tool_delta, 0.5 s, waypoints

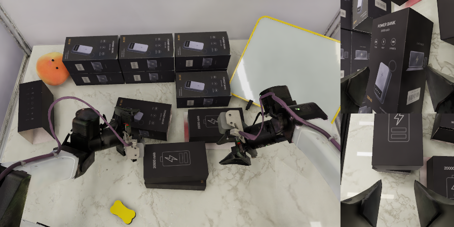R 124 699 252, -84 54 -7, -7 2 100, 50. L -115 773 365, 80 41 43, 1 71 -70, 87. Camera 850, -2 89 47, 100 2 0

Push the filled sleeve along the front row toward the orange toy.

R500500500500500500501 L477467529499501500500
